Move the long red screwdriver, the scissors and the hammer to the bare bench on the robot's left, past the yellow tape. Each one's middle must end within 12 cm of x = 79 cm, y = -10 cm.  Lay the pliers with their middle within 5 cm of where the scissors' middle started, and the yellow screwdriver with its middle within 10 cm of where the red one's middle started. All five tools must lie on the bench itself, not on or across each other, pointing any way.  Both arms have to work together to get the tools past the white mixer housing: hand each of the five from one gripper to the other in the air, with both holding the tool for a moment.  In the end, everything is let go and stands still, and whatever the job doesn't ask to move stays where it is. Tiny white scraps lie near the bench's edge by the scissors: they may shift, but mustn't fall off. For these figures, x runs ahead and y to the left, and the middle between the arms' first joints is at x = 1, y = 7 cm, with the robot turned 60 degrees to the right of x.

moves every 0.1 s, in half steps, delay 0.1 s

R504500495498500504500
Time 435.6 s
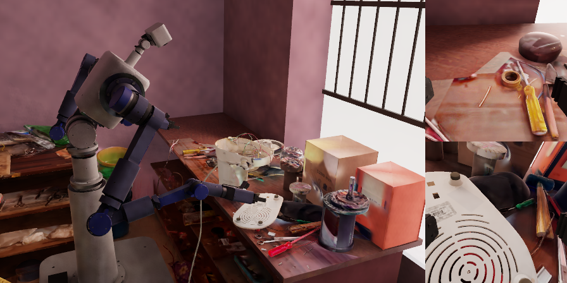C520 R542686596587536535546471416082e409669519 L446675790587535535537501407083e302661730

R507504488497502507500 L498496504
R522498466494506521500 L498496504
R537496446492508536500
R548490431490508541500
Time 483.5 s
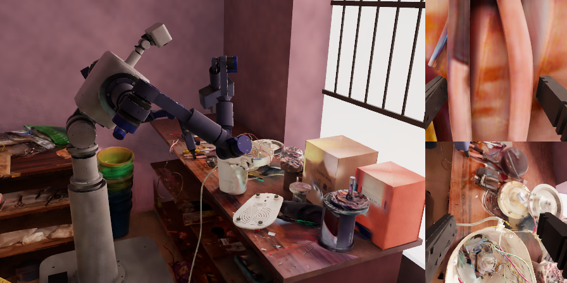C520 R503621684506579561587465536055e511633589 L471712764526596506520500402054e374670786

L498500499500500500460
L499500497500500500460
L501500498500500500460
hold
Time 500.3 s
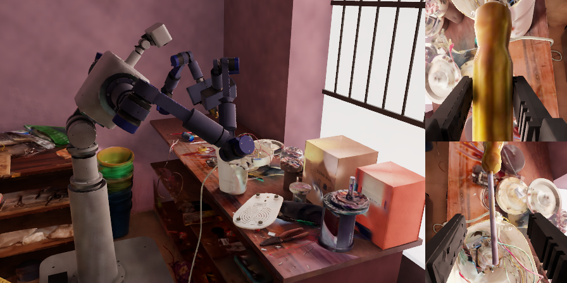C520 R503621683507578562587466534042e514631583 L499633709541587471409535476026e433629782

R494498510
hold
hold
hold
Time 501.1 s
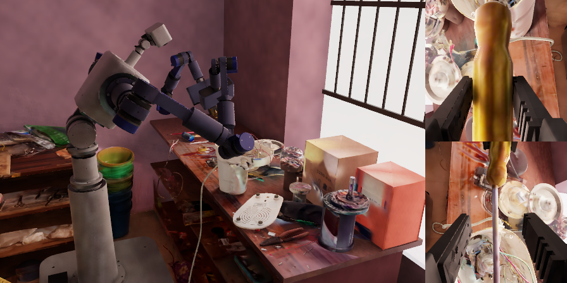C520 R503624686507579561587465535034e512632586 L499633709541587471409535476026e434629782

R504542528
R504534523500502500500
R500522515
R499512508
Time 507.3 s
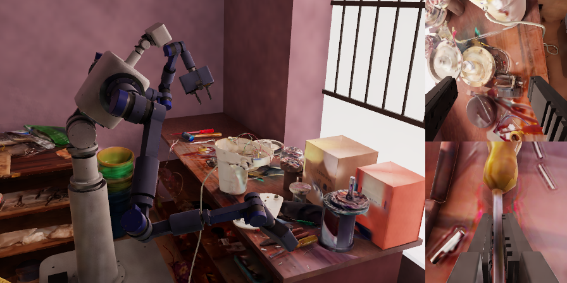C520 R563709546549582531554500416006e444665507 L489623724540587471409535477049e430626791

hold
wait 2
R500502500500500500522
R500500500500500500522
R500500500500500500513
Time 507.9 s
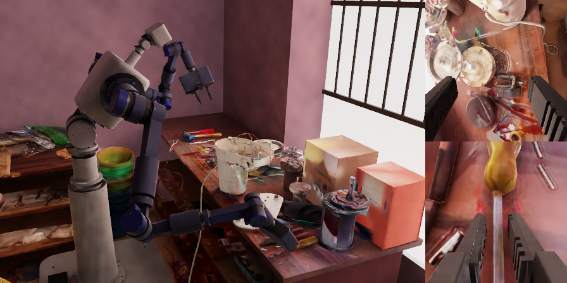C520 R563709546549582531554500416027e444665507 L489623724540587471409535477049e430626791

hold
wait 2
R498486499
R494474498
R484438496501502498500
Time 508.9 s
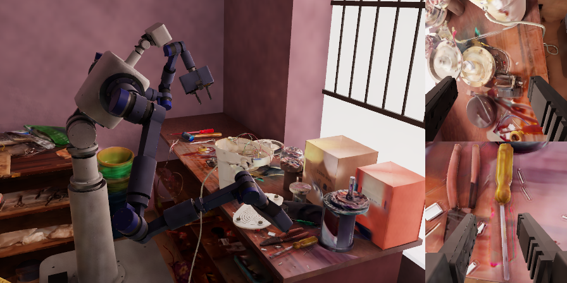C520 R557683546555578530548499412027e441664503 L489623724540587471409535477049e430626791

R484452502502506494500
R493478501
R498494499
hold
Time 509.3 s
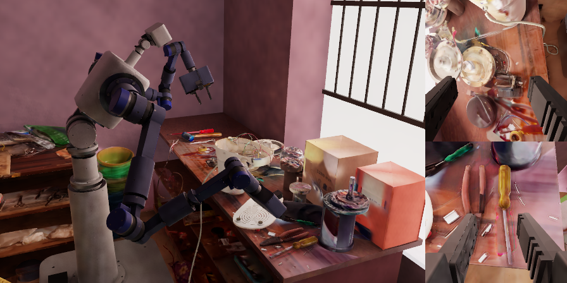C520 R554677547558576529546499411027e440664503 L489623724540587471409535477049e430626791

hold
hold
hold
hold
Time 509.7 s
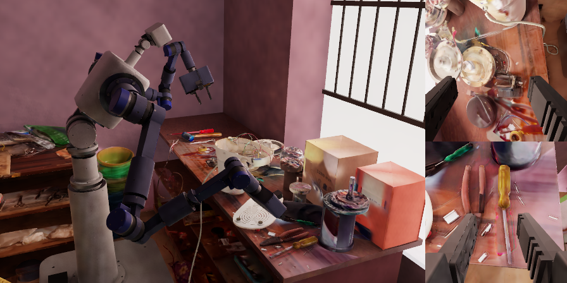C520 R554677547558576529546499411027e440664503 L489623724540587471409535477049e430626791

hold
hold
hold
hold
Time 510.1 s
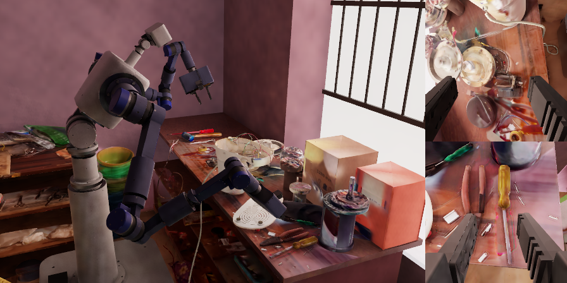C520 R554677547558576529546499411027e440664503 L489623724540587471409535477049e430626791

hold
hold
hold
hold
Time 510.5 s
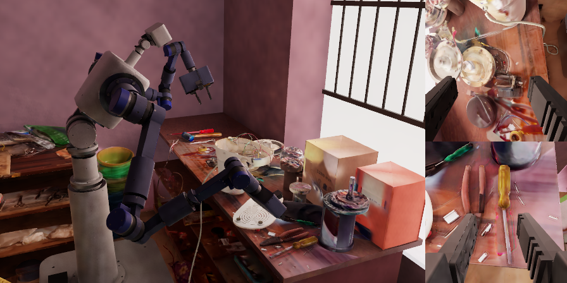C520 R554677547558576529546499411027e440664503 L489623724540587471409535477049e430626791

done
